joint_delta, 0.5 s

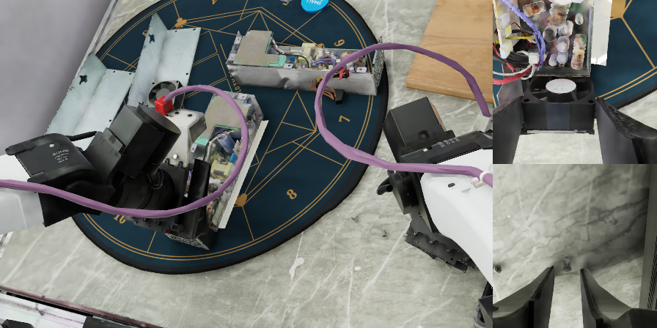R joints 24 91 49 -40 11 49, 239 -202 17, 22 -11 -97, -43 -90 1, 20. L joints -37 85 53 -39 -11 -25, 239 147 59, 37 -5 -93, -17 -99 -2, 58. Camera 5 -206 701, 42 36 -83, 19 -93 -31

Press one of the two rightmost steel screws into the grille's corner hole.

R499503497510498499499 L560602703435517557516
